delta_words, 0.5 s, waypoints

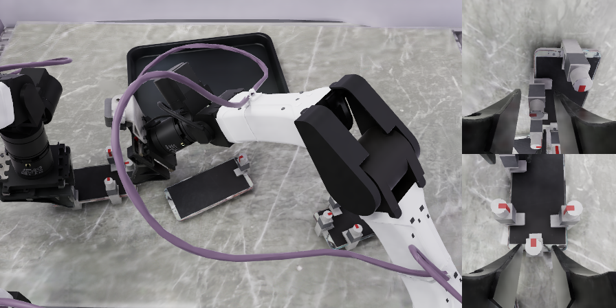R -177 670 426, -85 51 -16, -18 0 98, 36. L -290 659 374, -18 98 -2, -19 -1 98, 40. Camera 711, 0 82 57, 100 0 0

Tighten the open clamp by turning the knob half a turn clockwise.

R right 10 up 12 near 4 tipnear 1 ccw 1 close 1 L right 2 up 22 away 1 tipnear 1 cw 4 tipright 1 close 6
